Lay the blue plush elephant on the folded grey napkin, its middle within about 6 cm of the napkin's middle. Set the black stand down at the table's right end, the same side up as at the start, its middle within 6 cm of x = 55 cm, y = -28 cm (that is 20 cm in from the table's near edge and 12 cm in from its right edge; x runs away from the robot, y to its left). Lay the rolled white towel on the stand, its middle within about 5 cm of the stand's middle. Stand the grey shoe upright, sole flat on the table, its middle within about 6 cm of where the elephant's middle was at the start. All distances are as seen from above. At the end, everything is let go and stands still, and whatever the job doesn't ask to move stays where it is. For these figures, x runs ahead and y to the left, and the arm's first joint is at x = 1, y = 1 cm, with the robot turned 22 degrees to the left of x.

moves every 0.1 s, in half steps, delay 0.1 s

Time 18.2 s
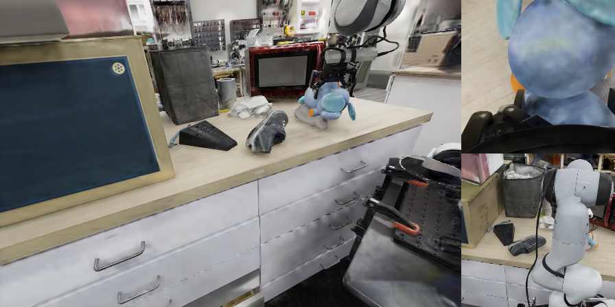C529 R589551433502599512401500514087e628425333

R507498493
R503496495
R501494496
R501494498
R501496498
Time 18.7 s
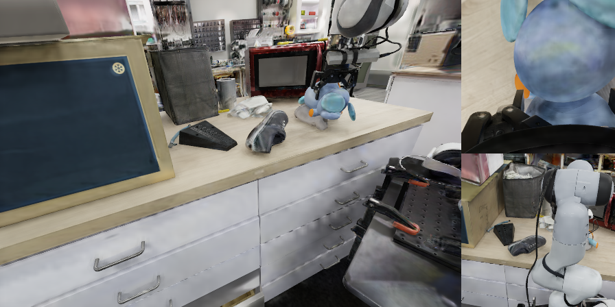C529 R590552432502599514401501514088e629424332

hold
hold
R498476496
R497450493
R497406486
R496370478
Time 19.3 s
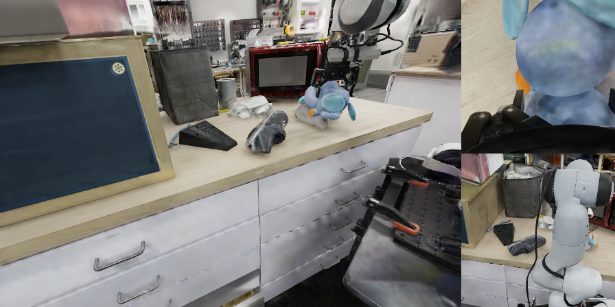C529 R591548432503599515401500515088e630424329

R491354474
R486352471
R484398474495498504500
R484444481492496504500
R485484487492496504500
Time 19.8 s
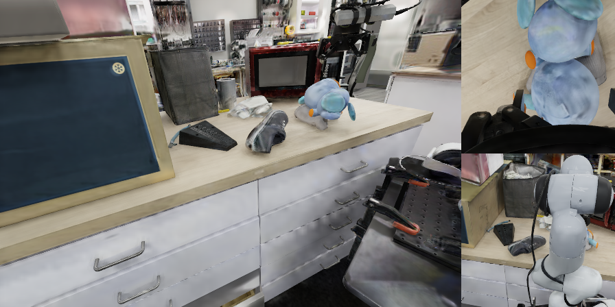C529 R592525430504598517401501516088e634423315

R484502491491496503500
R485506494491496503500
R483506496491496503500
R484504499493496503500
R488502504496496502500
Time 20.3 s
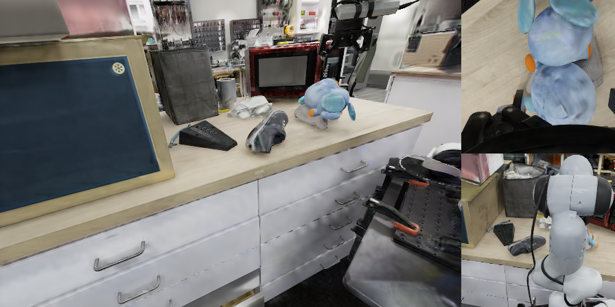C529 R591524428503599515401501516088e634423313

R491500506
R497500505
hold
hold
hold
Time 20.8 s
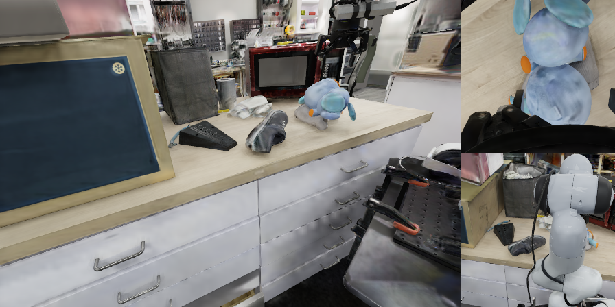C529 R590524429502599514401500514088e634423315

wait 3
R475498490498494499500
R449498482498486499500
R425498475497478498500
R411500470497476498500
R406502471497474498500
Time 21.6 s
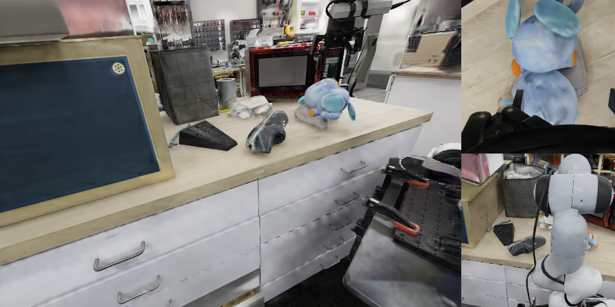C529 R583524426501599513400501507088e634423315

R429504480497480498500
R429504483496480499500
R428504482496478499500
R415504478496476499500
R432504482497482498500
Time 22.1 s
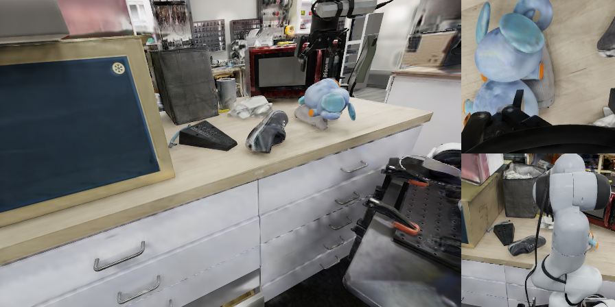C529 R568524421500599511400501492088e631423317

R428506482497480498500
R423508481497478498500
R413510479497476498500
R429508483497482498500
R428512482497482498500
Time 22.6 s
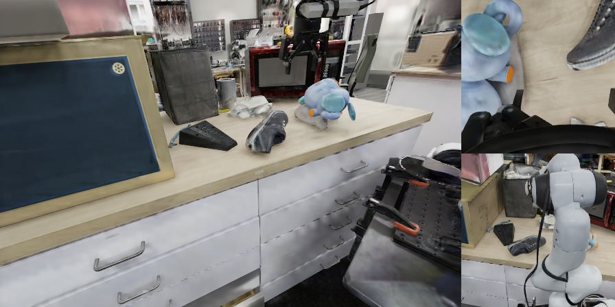C529 R554524416500600510402502478088e628423321

R425514482497478498500
R414516480497476498500
R431514484497482498500
R428518484497480498500
R425522485497478498500
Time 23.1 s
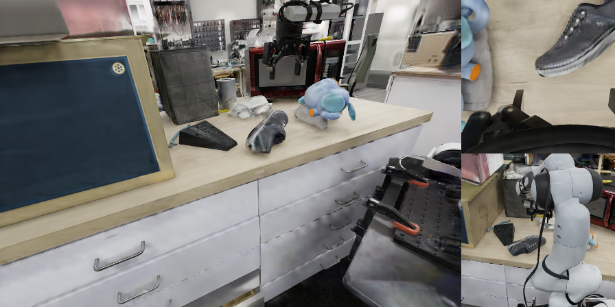C529 R540526411499600507406502466088e623424326

R418526482497476498500
R431522487497482498500
R429524487498480496500
R426526488498478496500
R418530485498476496500
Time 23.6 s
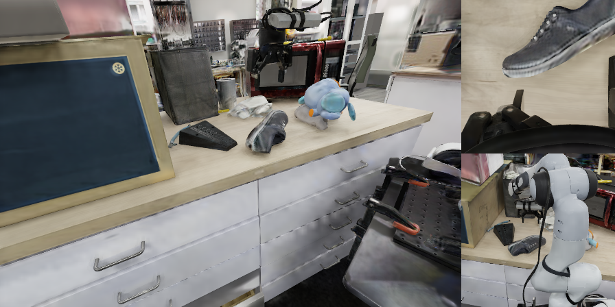C529 R527530406498600504411500454088e617426332

R435526492501482496500
R432530492501480496500
R428532492501478496500
R419536488501476496500
R435530492499482497500
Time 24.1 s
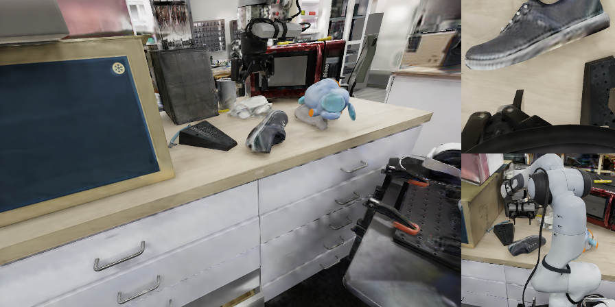C529 R514535401499600502418500442088e610430338

R431532491499480497500
R430532493499480497500
R425532492502478497500
R432530492502482497500
R439526494501484498500
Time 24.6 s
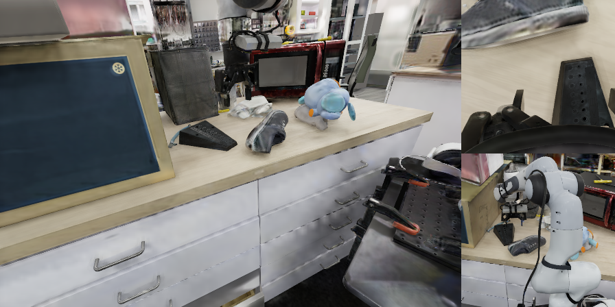C529 R501541397499600500426500432088e602434344

R448522498501486498500
R457516502501488498500
R465512505501490498500
R471510504503492499500
R475508505504492498500
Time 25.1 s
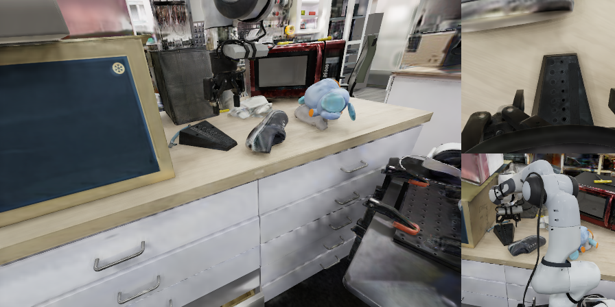C529 R493545395500600499432499427088e596439347

R476508503504492498500
R477508501504494498500
R476508503503494499500
R482506505
R488504506
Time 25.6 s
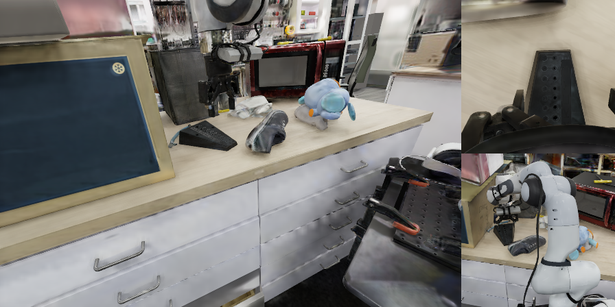C529 R489546393500600498435499424088e594441348

R493502510
R496500509
R497500508
R497500508
R498500506
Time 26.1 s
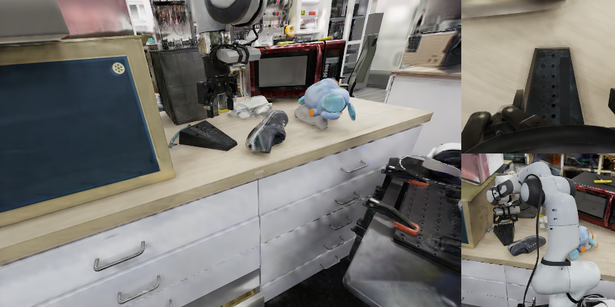C529 R488547394500600499436499424088e593442349

R499500504
hold
hold
hold
hold
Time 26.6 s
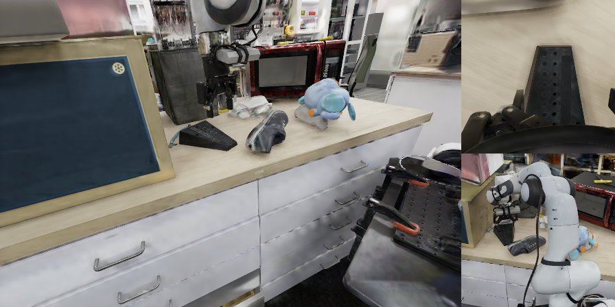C529 R488547394500600500436500423088e593442349

hold
hold
hold
hold
hold
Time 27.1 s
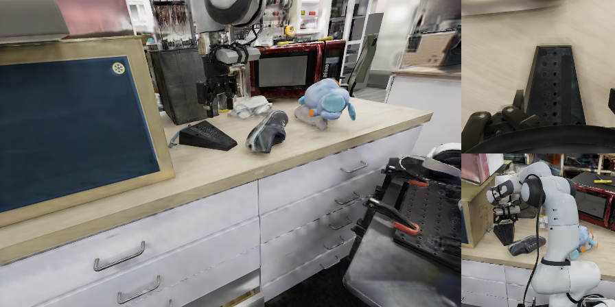C529 R488547394500600500435500424088e593443350

R500524500
R500548500
R499576502
R498594503
R495584504
R497578505
R497564505
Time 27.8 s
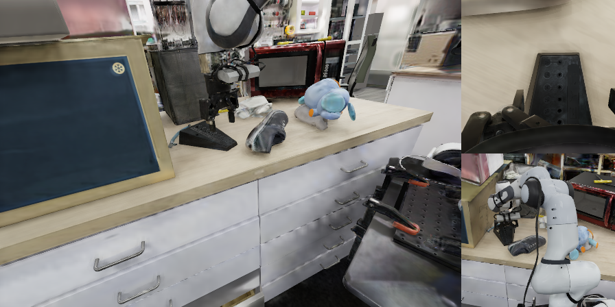C529 R489559394502600498436500424088e590446353

R497554505
R497538505
R498532503
R496528502
R496526502505500503500
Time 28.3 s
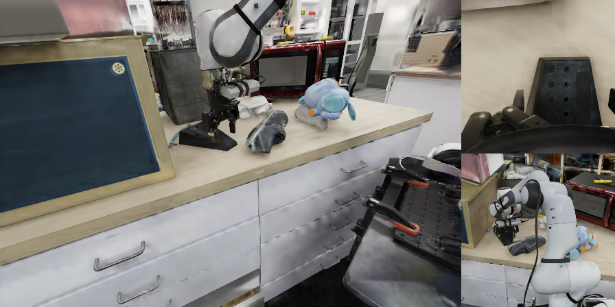C529 R489568395502600498435499424088e587450355

R496526502
R498526503505500503500
R498526503505500503500
R498524503505500503500
R498520503505500503500
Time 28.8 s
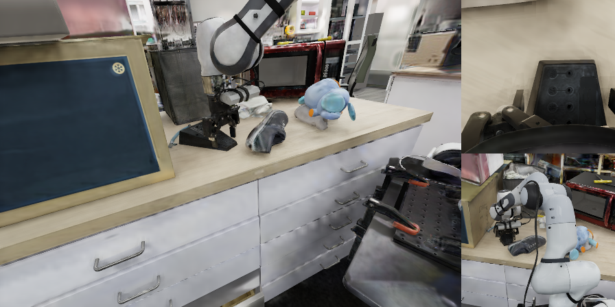C529 R489572394502600498435500424088e586452356

R498514503505500503500
R496508502505500503500
R495506504505500503500
R495504504505500503500
R499504502
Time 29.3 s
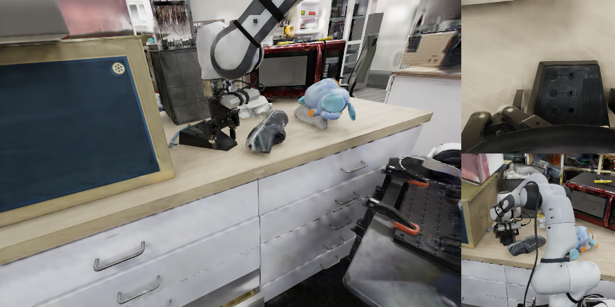C529 R488574395502600498435500424088e585453356

hold
hold
R504498501
R504496501
R503496499
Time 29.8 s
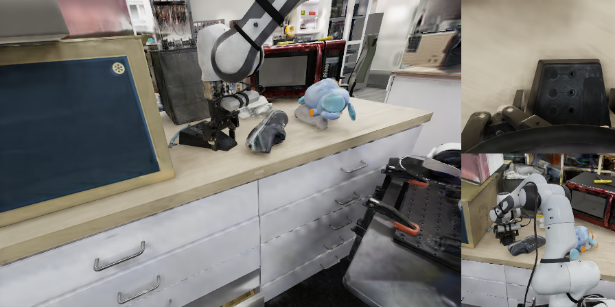C529 R488575395501600500435500424088e585453355

R504496498
R504496498
R504496498
R504496498500500500460
R501496498500500500460
R501498498500500500460
R501504498500500500460
R500502500500500500460
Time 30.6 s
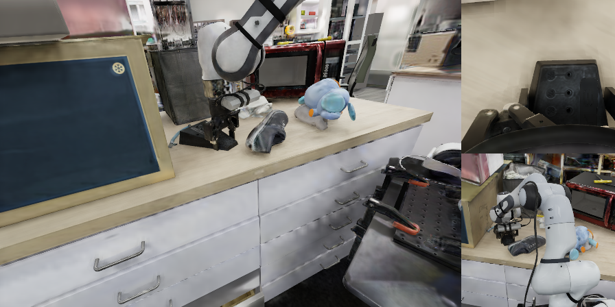C529 R488574395501600500436501424079e585452355

R500502500500500500460
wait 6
R497488501
R497474501
R496462502
R495448504
R491436506
R491428506
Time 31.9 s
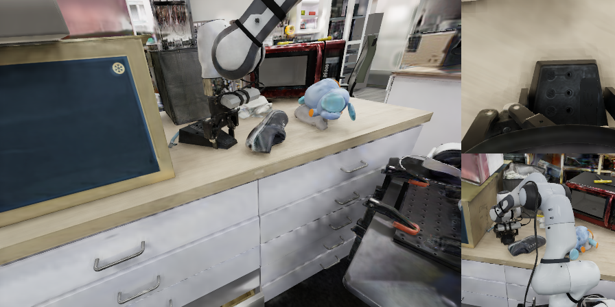C529 R488572395500600501435501424079e586451355

R488424506
R483422507
R477422508
R473424511
R468422514491498496490
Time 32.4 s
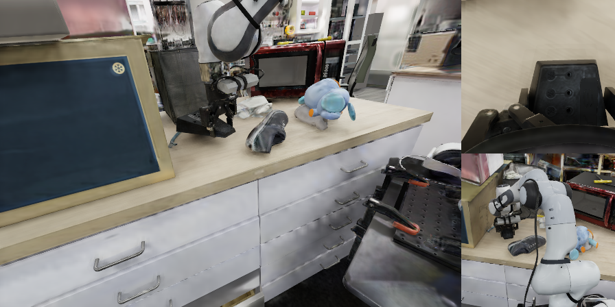C529 R487562398500600502434502425079e587448353

R463420518488496492490
R462412520485496490490
R456412521484496489490
R465406515481496489490
R474400509481496489490
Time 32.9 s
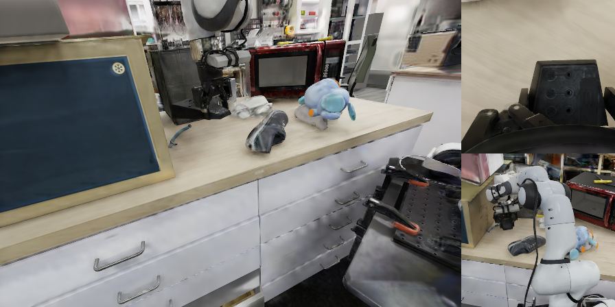C529 R485547401507600499434503425079e586449353

R484384506484494491490
R491370503488494496490
R507358505490496500490
R523350509492496502490
R558356521492506502490
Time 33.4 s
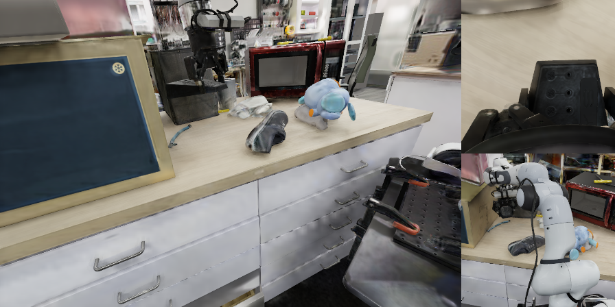C529 R484527402511599494434503425079e585451353

R587362533493516500490
R596388540493520500490
R598410538494520501490
R592432532494518501490
R572454516494514501490
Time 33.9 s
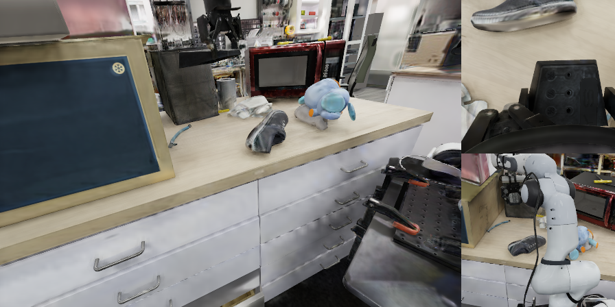C529 R498506409510599492426502432079e592444352

R571456510493514500490
R572454511496514499490
R574450512496516499490
R568450511496514499490
R561454506494512501490
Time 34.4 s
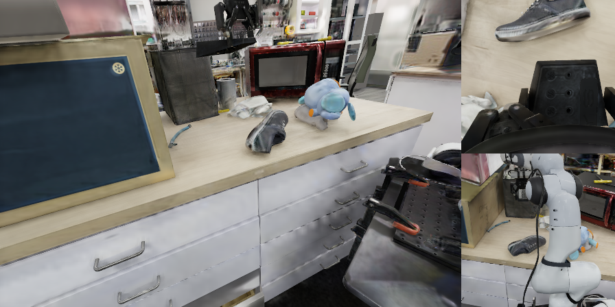C529 R510499415509599491420502440079e599439350

R551460504494510501490
R542466500494508501490
R536470498494506501490
R529474496494504501490
R526476494494504501490
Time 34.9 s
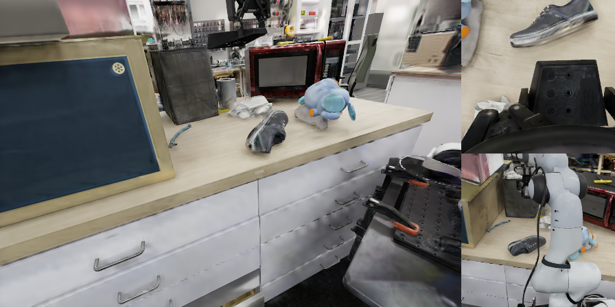C529 R517495418508599490417502445079e603436349

R523476494
R523476494496504499490
R523476494
R519478494
R515480493
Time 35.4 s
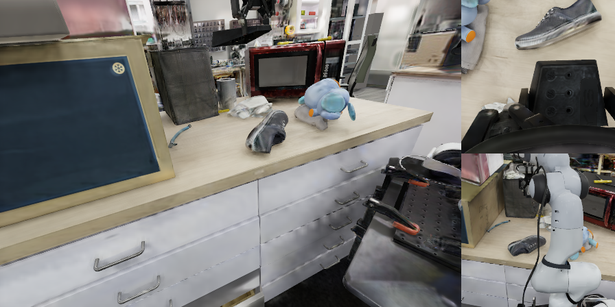C529 R521493419509599490415502447079e604436348

R511482491
R508484488
R507484490
R507484490
R506484492
